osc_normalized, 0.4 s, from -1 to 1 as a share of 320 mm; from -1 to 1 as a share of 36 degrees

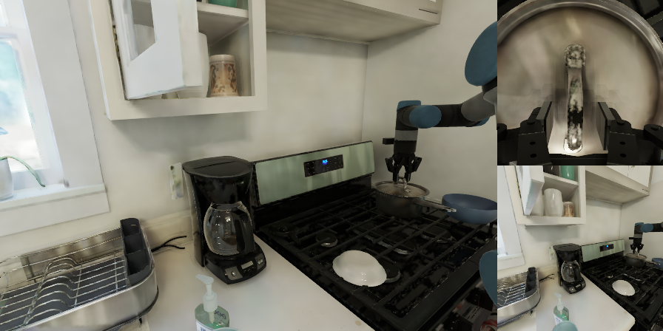R 547 -305 178, -2 1 -100, -49 -87 0, 35. Camera 43 691 485, 84 -48 -24, -50 -86 -4

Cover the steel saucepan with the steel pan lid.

[0.000, 0.000, 0.028, 0.000, 0.000, 0.000, 0.01]
